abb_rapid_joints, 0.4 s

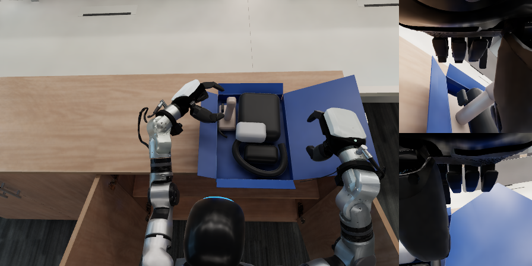R joints -77 -80 0 -3 -14 26 62, 396 -220 1047, 33 27 -90, -94 -2 -35, 67, tips -2 -88 193, 1 -165 207, 12 -114 113, 30 -118 109, 54 -128 112. L joints -102 25 22 53 46 1 -52, 509 44 1007, 17 -86 -49, 98 8 19, 77, tips -11 76 198, -14 157 205, -9 106 114, 9 110 112, 30 124 107. Camera 3 -3 1751, 46 11 -88, 13 -99 -6
T_ROB_R: MoveAbsJ [-77.2,-80.1,0.0,-3.3,-14.4,26.2,62.3], vmax, fine, tool0;
T_ROB_R: g_MoveTo 67.4;
T_ROB_R: Set_thumb [-1.8,-87.6,193.4];
T_ROB_R: Set_index [1.2,-165.2,207.3];
T_ROB_R: Set_middle [12.1,-114.0,113.3];
T_ROB_R: Set_ring [30.2,-118.3,109.0];
T_ROB_R: Set_little [54.2,-128.0,111.9];
T_ROB_L: MoveAbsJ [-102.1,25.2,22.1,53.4,46.0,1.3,-52.0], vmax, fine, tool0;
T_ROB_L: g_MoveTo 76.8;
T_ROB_L: Set_thumb [-11.3,75.8,197.8];
T_ROB_L: Set_index [-13.8,157.5,204.7];
T_ROB_L: Set_middle [-9.1,106.3,113.8];
T_ROB_L: Set_ring [9.1,110.4,111.6];
T_ROB_L: Set_little [29.8,124.3,107.4];

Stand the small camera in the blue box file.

T_ROB_R: g_MoveTo 75.0;
T_ROB_R: Set_thumb [-1.9,-87.9,193.3];
T_ROB_R: Set_index [1.2,-164.6,207.2];
T_ROB_L: MoveAbsJ [-87.7,37.8,34.2,37.0,35.5,-8.1,-63.8], vmax, fine, tool0;
T_ROB_L: g_MoveTo 85.1;
T_ROB_L: Set_thumb [-11.3,76.2,197.7];
T_ROB_L: Set_index [-13.7,156.9,204.6];
